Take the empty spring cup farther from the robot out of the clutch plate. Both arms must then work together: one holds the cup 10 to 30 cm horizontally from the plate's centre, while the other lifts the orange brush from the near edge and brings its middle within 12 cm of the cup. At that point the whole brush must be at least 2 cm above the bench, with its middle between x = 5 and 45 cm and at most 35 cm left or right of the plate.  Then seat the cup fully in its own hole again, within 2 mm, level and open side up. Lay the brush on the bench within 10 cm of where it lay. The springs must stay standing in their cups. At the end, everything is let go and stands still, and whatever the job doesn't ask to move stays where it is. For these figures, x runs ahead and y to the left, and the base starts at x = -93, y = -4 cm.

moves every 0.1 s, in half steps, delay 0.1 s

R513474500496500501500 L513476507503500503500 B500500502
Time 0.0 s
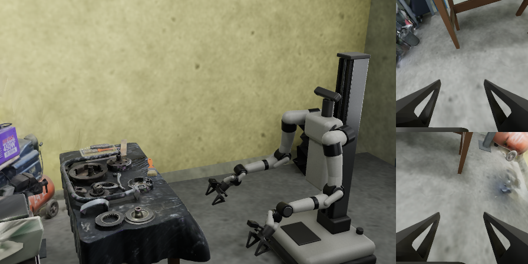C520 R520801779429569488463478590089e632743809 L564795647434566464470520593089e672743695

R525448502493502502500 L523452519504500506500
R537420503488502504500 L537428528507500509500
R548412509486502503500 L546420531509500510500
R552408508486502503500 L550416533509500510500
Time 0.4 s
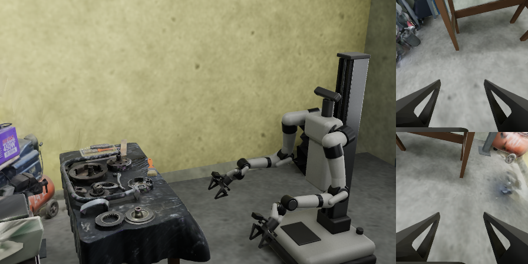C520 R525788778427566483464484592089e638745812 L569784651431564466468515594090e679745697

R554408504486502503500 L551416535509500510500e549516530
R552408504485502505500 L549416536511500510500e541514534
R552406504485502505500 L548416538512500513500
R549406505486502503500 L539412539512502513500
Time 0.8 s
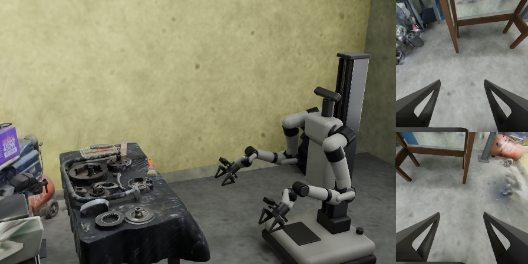C520 R536765779424561476465494593089e647747817 L581763655427560467465508593090e690747699

R545402499484502503500 L535408538512502513500
R532398499489500502500 L520400528508502507500
R516396504497498501500 L513394507503506499500e518418409
R505424510505500504500 L499418502497506501500
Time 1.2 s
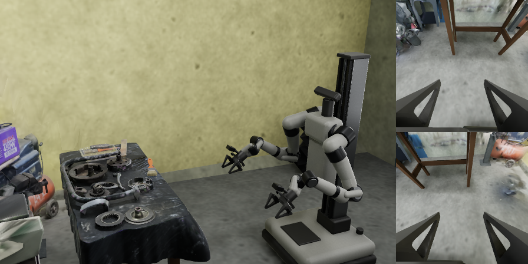C520 R544748778425559470465503594089e649743822 L587746659425559472465500594090e695742695

R498458506504502506500 L499458508497500503500
R505446504 L499450515503504499500
R502452505e507446492 L501448509500500500500
R495418502500500500500 L490416503501504503500
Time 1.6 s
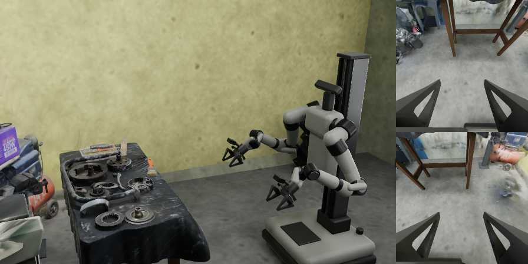C520 R543740779424558472465500594089e648733827 L587739659424559471465501594090e696733691

R503440499500502500500 L500442511500502500500
R497418501500500500500 L494420504502504501500
R501440504502502501500 L499442508500500500500
R501460503 L498458512
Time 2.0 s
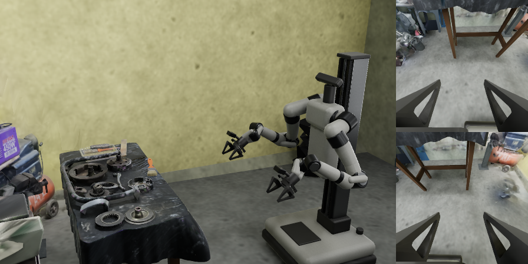C520 R543727779424558471465501594089e647722826 L586726659424559471465501594090e696722691

R499440504 L497442508502502501500
R502450505e508446496 L501450509502502501500
R494420504499500502500 L490418503503504503500
R501436504501502503500 L499442510500500500500
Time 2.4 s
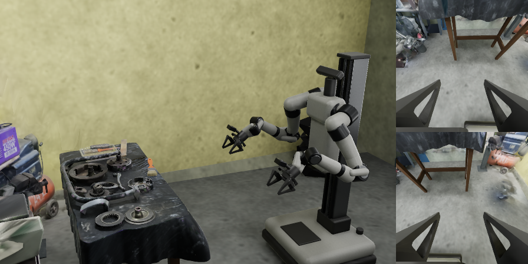C520 R543720778424558471465501594089e647714826 L587719659424558471465501594090e696713691

R497420503500498500500 L492420504501504503500
R503440503504502501500 L499442510502502501500
R501460503 L500462511499500502500
R499442502502500501500 L495444507502502501500
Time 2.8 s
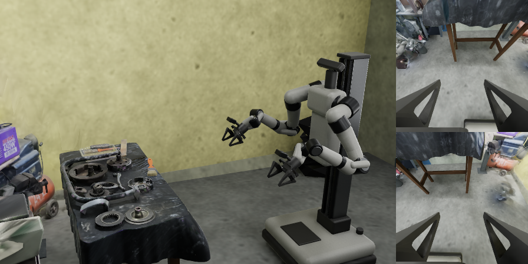C520 R543709778423558472466501594089e646703826 L586708659424557470464501593090e696702690

R502446505500500500500 L500450511503502499500
R494418504500498500500 L490416503501504503500
R502440501502502501500 L499440510499500502500
R496420501500498500500 L492422506504504501500
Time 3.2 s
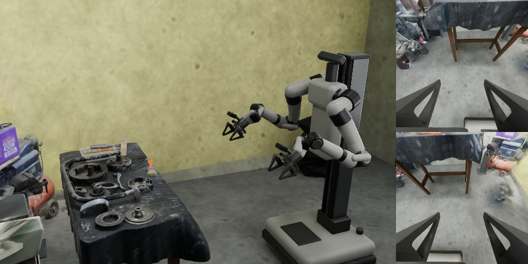C520 R543699779424558471465501594089e647694826 L586698659424558471465501594090e696693691

R504440501501502503500 L499442508502502501500
R501460503 L499458510499500504500
R499442502502500501500 L497444508502502501500
R503448503503502499500 L500452511503502499500
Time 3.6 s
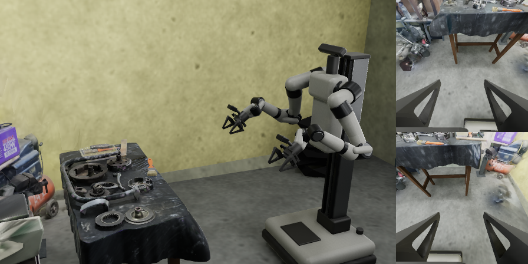C520 R543691778424558471465501594089e647685826 L587691659424558471464501593090e696685691

R497426503500500500500 L492426504501504503500
R504448501500502500500 L499450510500502500500
R499434504499500502500 L495438509
R501450503501502503500 L497450509
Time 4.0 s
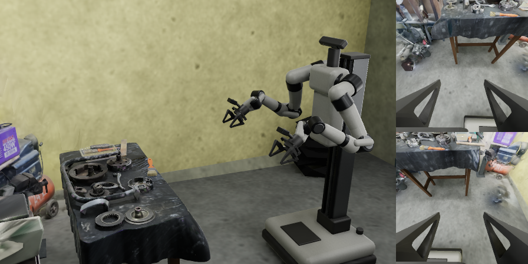C520 R543682779424558471465501594089e647676827 L587682659424558471464501593090e696676691

R513468492504492499500 L499466510499508496500
R524482485509482499500 L500482511498514489500
R538488476512470496500 L502488513499524480500
R546486467512464496500 L502484511499528474500e489438464
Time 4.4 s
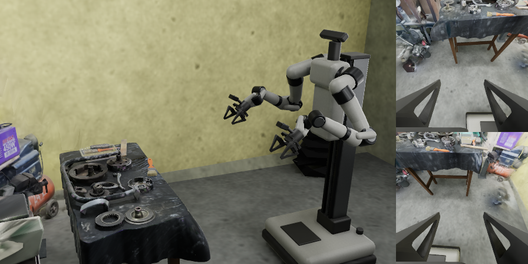C520 R546677776427560467458499591089e647664833 L587678660426562474470504595090e697666688

R546490472518464498494 L499480510498530476500e487424459
R547486470517464495494 L500480506496528475500
R550486467515462493494 L502478511497528473494
R541484474518462498500 L501478509496528475494
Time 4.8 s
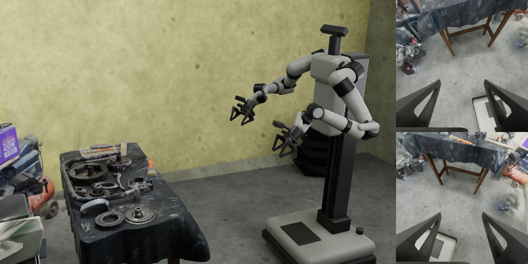C520 R556677769440566455436495577083e639639850 L588676661435574485489510599088e695653679

R541482470513462498500e408320533 L504484512499530474495e477424428
R538480476515462499500e421348514 L502484511499530474500e472420424
R528478482516464502495 L505488510497528471500e469408425
R527478473514464503495 L506486506497528473500
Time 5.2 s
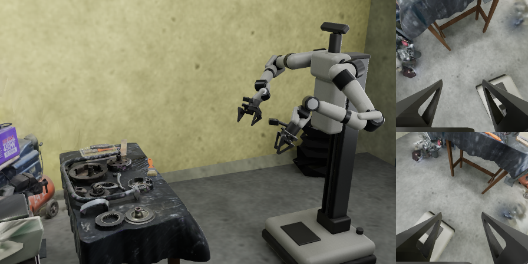C520 R566675763455572447418491557080e626611856 L589674663448585495510512599082e691638666

R541490468514464497494e474464489 L506482502497528473495
R541484464513462498500 L506482502497526473495
R528476463512464502500 L503480499494526476500e462386465
R536482464511464498500e478484484 L501478496495526479500e461390478
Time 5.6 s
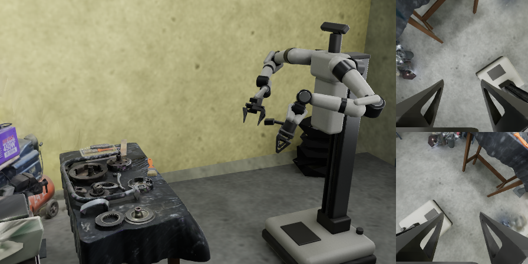C520 R574675757472578445406489533073e622606854 L591674665466594503531509595077e684618657

R544484460510462495495e477486481 L503476492495526477500
R530480464510464501495 L498474493494526476500
R530486468511464500495 L499476502495526477494
R543488464510464495500 L499476508499526480494
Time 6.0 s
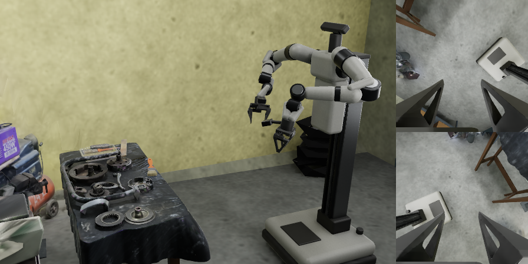C520 R583673750489583446401491507068e618604850 L593672663485599503549505587075e678601655

R537486467510468497500e473486473 L527480503498506487493
R530484468509472499500e472476473 L553484500498484493500
R514486478508476503500 L572496500498478493500
R513484475505476504495 L584512496500478489500
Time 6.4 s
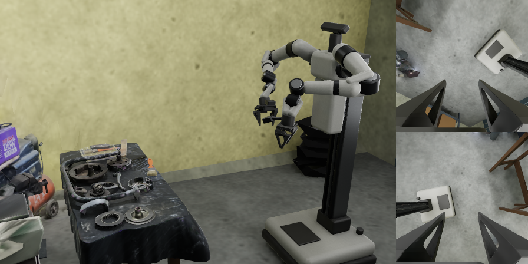C520 R592672745504587451401496484067e614603846 L598668664492600502549502587067e677595655

R525494479507478498495 L581512499499480491500e543486494
R519494481507482498500e476474472 L571510498499482491500e535470498
R510492484506486500500e479466475 L554506498500486494500
R505488487504488501500 L537500496499488497494
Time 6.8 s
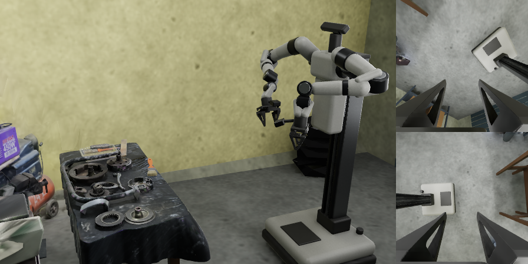C520 R597672742513590458405500470062e610601841 L613670662497600499536502593067e685593653

R506488483501488503500 L535502502501490496494
R510496489502490501500 L531504503501492496500e513466507
R507496492502492501500e491476484 L525500502e510464508
R503496492502492501500e491468484 L518494498500494500500
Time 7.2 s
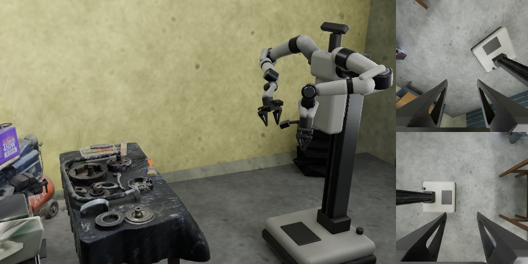C520 R599671740516590460407500464062e608599839 L619671663499600500531500595061e688590654

R499492491499494502500 L510490495497494501500
R500490489499494502500 L516498502
R507494492 L516498504501496498500
R506496494502494501500 L517500506
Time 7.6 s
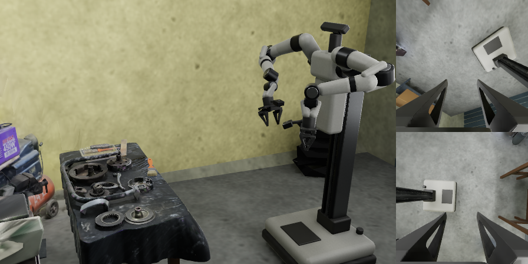C520 R600670739517590461408500460062e607595837 L621670661499600498528502596061e690586654

R503498497e495482490 L511500506
Re496482492 L505498504e502486507
R495494496 L504500508
R498494495 L497496501
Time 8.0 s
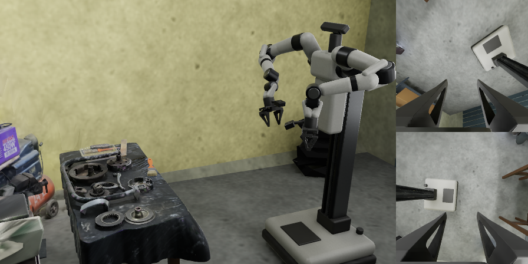C520 R601671739518591463409501458062e606594836 L624671662501600498527502596061e691585654

R498496495 L495494502
R499496496 L497496503
R499496497 L500500506
L501500504
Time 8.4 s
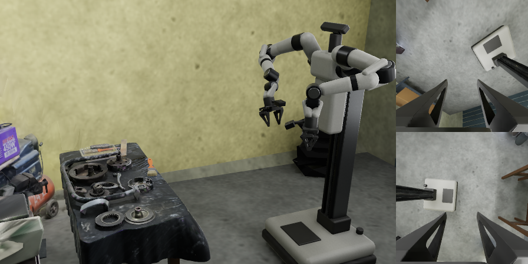C520 R601670738518591462409501458062e606594835 L624670661500600498526502596061e691584655

hold
hold
hold
hold
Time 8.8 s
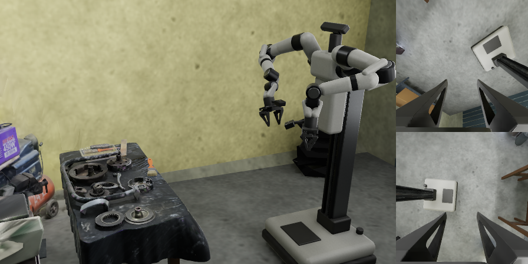C520 R601670738518591462409501458062e606594835 L624670662500600498527502596061e690584655

B505499500
B510498500
B514498500
B518497500
B519496500
B519496500
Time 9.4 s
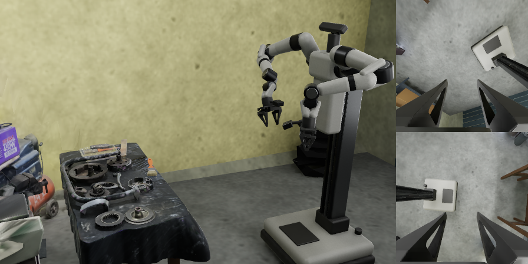C520 R597670737518591462409500458062e603593834 L620670661500600498527502596061e687584654

B519495500
B519496500
B519496500
B520496500
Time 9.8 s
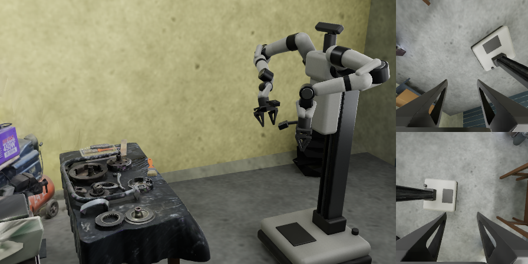C520 R593670737518591462409500458062e598593834 L616670660500600498527502596061e683584653

B520496500
B520495500
B520495500
B519495500
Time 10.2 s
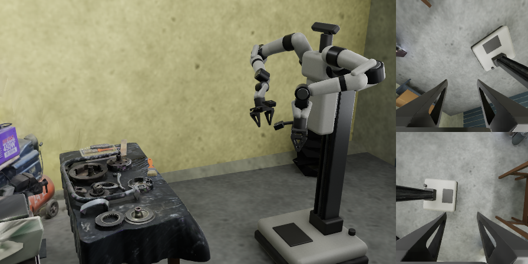C520 R588670736518591462409500458062e593593833 L611670659500600498527502596061e678584652

B519496500
B519496500
B519496500
B519496500
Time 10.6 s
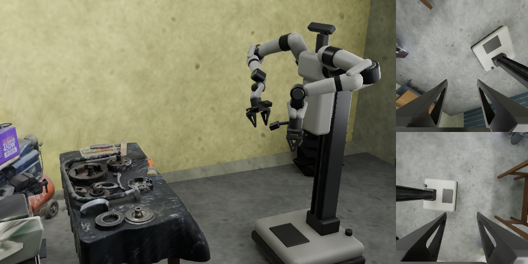C520 R583670735518591462409500458062e588593832 L606670658500600498527502596061e673584651

B520496500
B520496500
B520496500
B520496500
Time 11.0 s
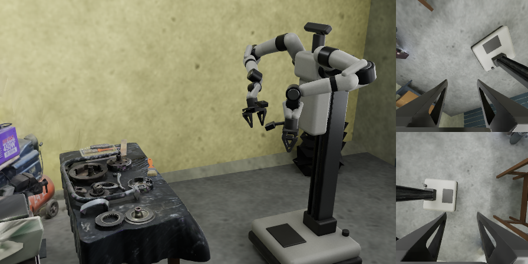C520 R578670734518591462409500458062e583593831 L601670657500600498527502596061e668584650

B519496500
B519496500
B519495500
B519495500
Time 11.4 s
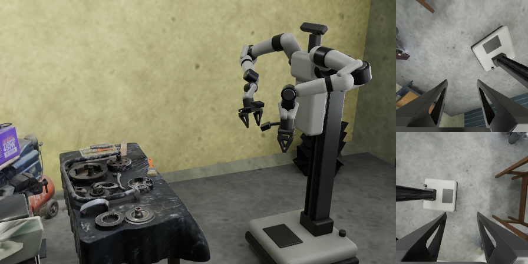C520 R573670733518591462409500458062e578593830 L596670656500600498527502596061e663584649

B519495500
B519496500
B519496500
B520496500
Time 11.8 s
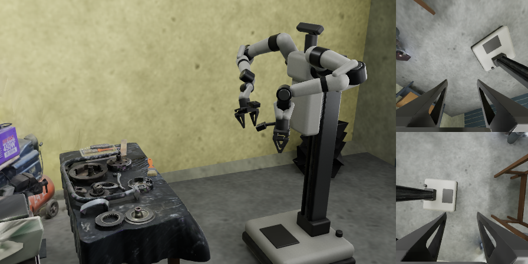C520 R567670732518591462409500458062e573593829 L590670656500600498527502596061e657584648

B520496500
B520496500
B520496500
B519496500
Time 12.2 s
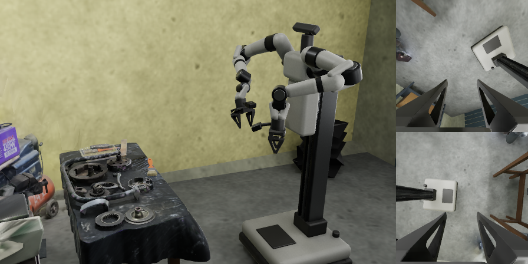C520 R563670731518591462409500458062e568593828 L586670655500600498527502596061e653584647

B519496500
B519495500
B519495500
B519495500
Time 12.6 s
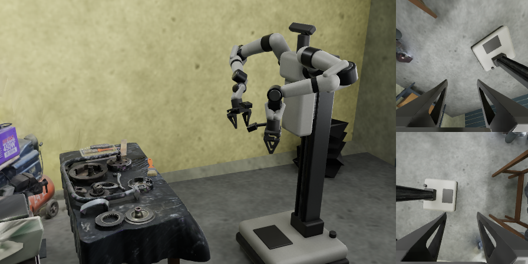C520 R557670730518591462409500458062e563593827 L580670654500600498527502596061e647584646

B520496500
B520496500
B520496500
B519496500
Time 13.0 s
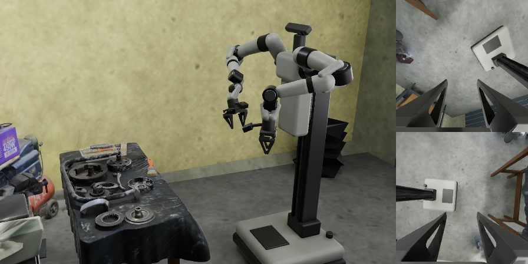C520 R553670729518591462409500458062e559593826 L576670653500600498527502596061e643584646

B519496500
B519496500
B519496500
B520496500
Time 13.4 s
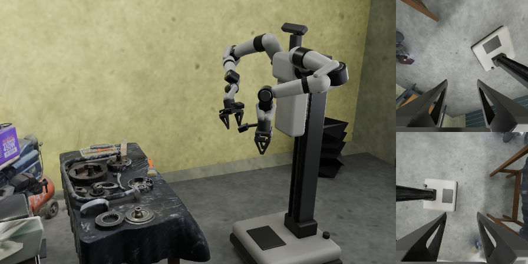C520 R547670728518591462409500458062e553593825 L570670652500600498527502596061e637584645

B520496500
B520495500
B519495500
B519495500
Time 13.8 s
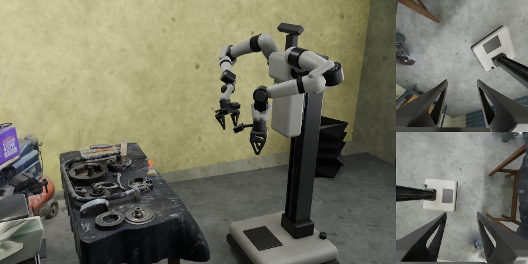C520 R543670727518591462409500458062e549593824 L566670651500600498527502596061e633584644

B519496500
B519496500
B520496500
B520496500
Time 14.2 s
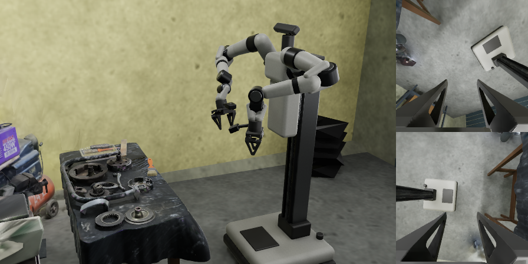C520 R537670726518591462409500458062e543593824 L560670650500600498527502596061e627584643

B520496500
B519496500
B519496500
B519496500
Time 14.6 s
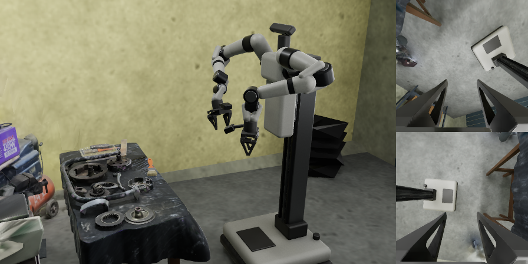C520 R533670726518591462409500458062e539593823 L556670649500600498527502596061e623584642

B519495500
B519495500
B519495500
B520496500
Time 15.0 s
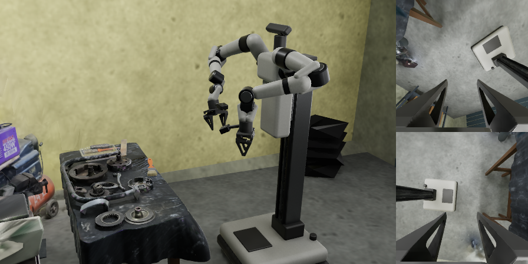C520 R527670725518591462409500458062e533593822 L550670648500600498527502596061e617584641

B520496500
B520496500
B520496500
B519496500
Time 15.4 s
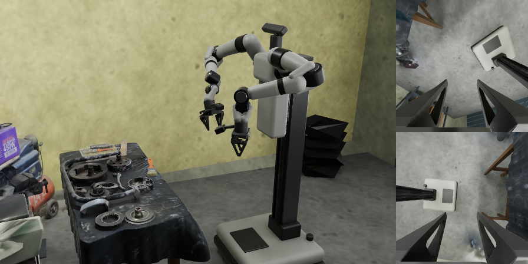C520 R523670724518591462409500458062e529593821 L546670647500600498527502596061e613584640

B519496500
B519496500
B519496500
B519496500
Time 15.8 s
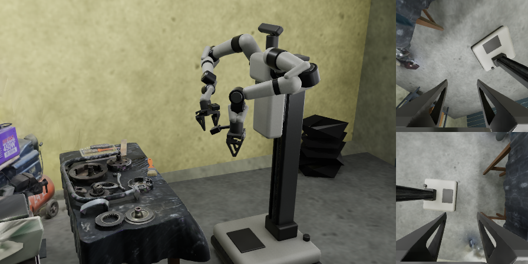C520 R518670723518591462409500458062e524593820 L541670646500600498527502596061e608584639

B519495500
B520495500
B520495500
B520496500
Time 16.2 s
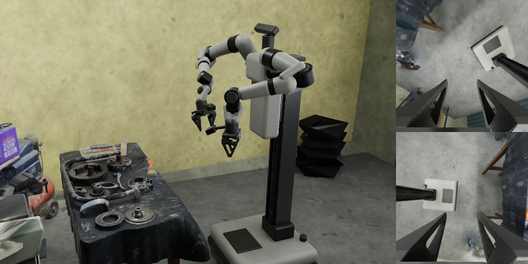C520 R513670722518591462409500458062e519593819 L536670646500600498527502596061e603584638

B520496500
B519496500
B519496500
B519496500
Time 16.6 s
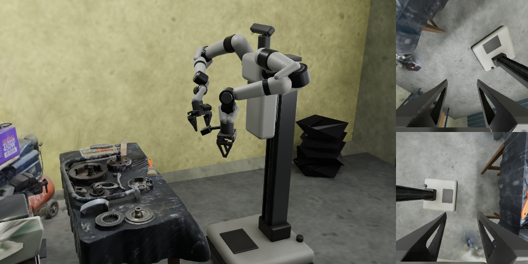C520 R508670721518591462409500458062e514593818 L531670645500600498527502596061e598584638

B519496500
B519496500
B519496500
B520496500
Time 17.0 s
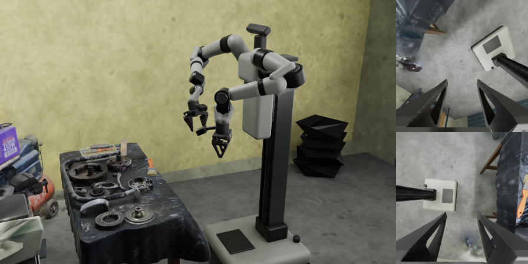C520 R502670720518591462409500458062e508593817 L526670644500600498527502596061e592584636

B520495500
B520495500
B520495500
B519496500
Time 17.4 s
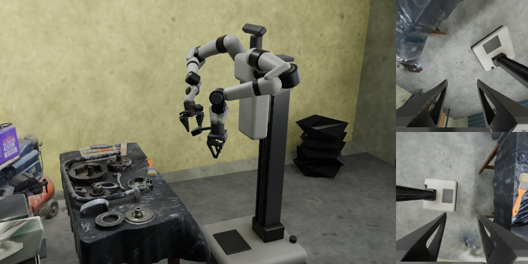C520 R498670719518591462409500458062e504593816 L521670643500600498527502596061e588584636

B519496500
B519496500
B519496500
B519496500
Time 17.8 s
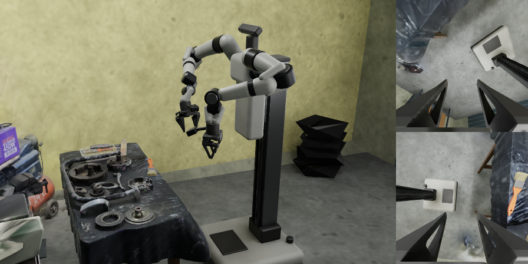C520 R493670718518591462409500458062e499593816 L516670642500600498527502596061e583584635

B519496500
B519496500
B520496500
B520495500
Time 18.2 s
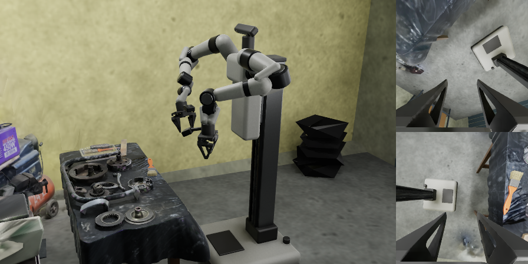C520 R488670717518591462409500458062e494593815 L511670641500600498527502596061e578584634

B520495500
B519495500
B519496500
B519496500
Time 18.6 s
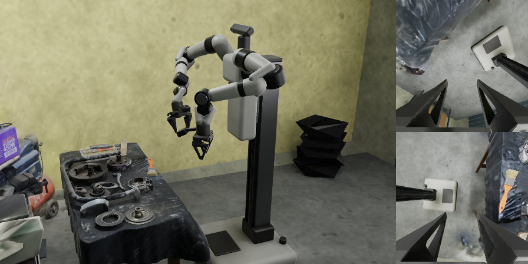C520 R483670717518591462409500458062e489593814 L506670640500600498527502596061e573584633

B519496500
B520496500
B520496500
B520496500
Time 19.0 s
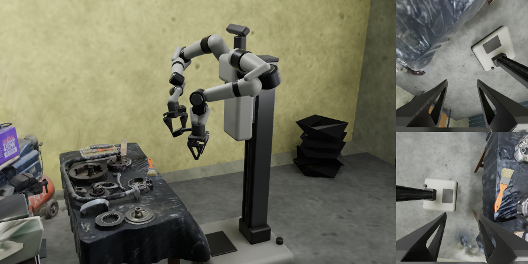C520 R478670716518591462409500458062e483593813 L501670639500600498527502596061e568584632

B520496500
B519496500
B519496500
B519495500
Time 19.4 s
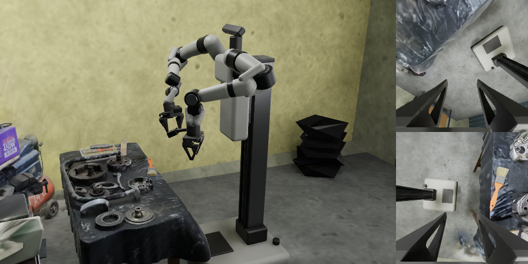C520 R473670715518591462409500458062e479593812 L496670638500600498527502596061e563584631

B519495500
B519495500
B519496500
B519496500
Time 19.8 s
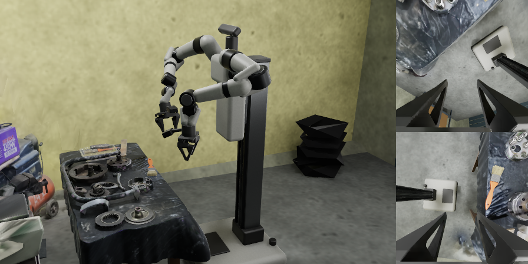C520 R468670714518591462409500458062e474593811 L491670638500600498527502596061e558584630

B520496500
B520496500
B520496500
B520496500
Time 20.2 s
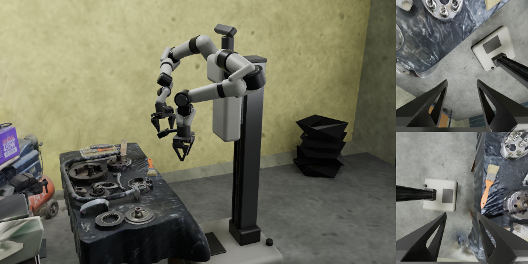C520 R463670713518591462409500458062e469593810 L486670637500600498527502596061e553584629

B519496500
B519496500
B519495500
B519495500
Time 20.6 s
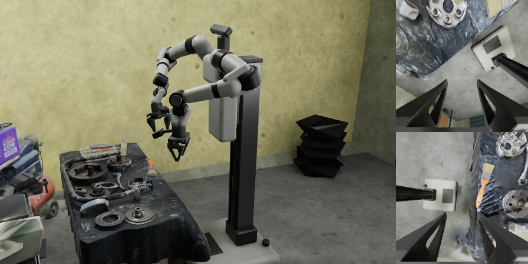C520 R458670712518591462409500458062e463593809 L481670635500600498527502596061e548584628

B520495500
B520496500
B520496500
B519496500
